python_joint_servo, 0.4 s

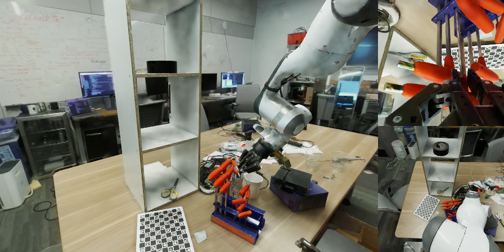R joints -9 16 -19 -134 70 129 -141, 513 -121 226, 41 54 -74, -83 56 -5, 14. Camera 82 436 628, 78 -56 -29, -58 -81 0
arm.servo_j([-0.153, 0.280, -0.323, -2.331, 1.226, 2.258, -2.462])
arm.gripper.move(0.014)

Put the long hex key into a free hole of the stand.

arm.servo_j([-0.148, 0.244, -0.323, -2.377, 1.270, 2.291, -2.550])
arm.gripper.move(0.000)
